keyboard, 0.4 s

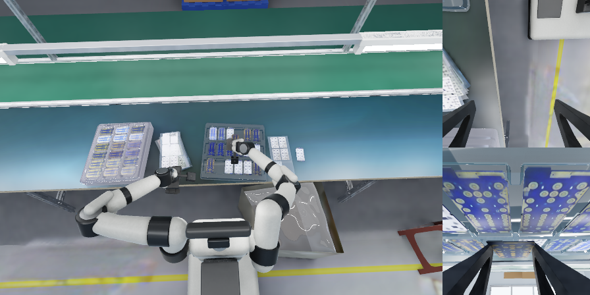R 70 1218 701, 3 82 57, -100 0 5, 43. L -238 1111 407, 2 100 -1, 2 -1 -100, 89. Camera 1264, -1 87 48, 100 1 0

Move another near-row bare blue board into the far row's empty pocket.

R> d18 f2 w32 x4
